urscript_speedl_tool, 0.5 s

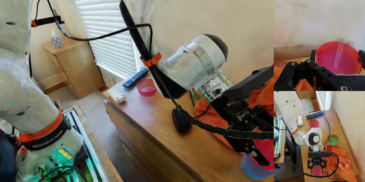R 273 355 160, 44 48 -76, -86 -1 -51, 77. Camera 464, -9 61 79, 99 15 0

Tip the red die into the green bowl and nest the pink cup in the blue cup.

speedl(in_tool([0.000, 0.000, -0.001, 0.00, -0.01, 0.00]), a=5)
rq_move(150)
